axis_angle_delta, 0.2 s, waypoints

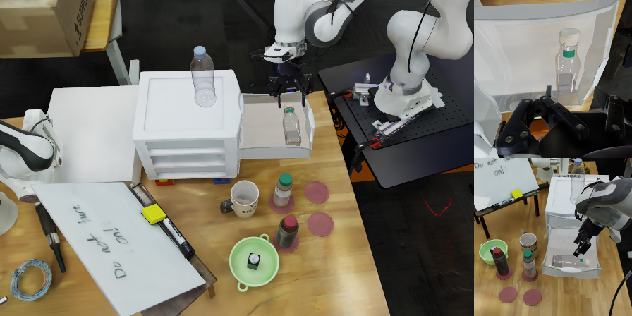R 466 26 261, 5 43 -90, -95 30 9, 70. Camera 888 728 1255, -16 -49 -86, -95 32 0

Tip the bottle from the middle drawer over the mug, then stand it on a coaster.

position: 0.3 0.4 0.3; rotation: -0.93 0.34 -0.16 10.9; gripper: 7.0
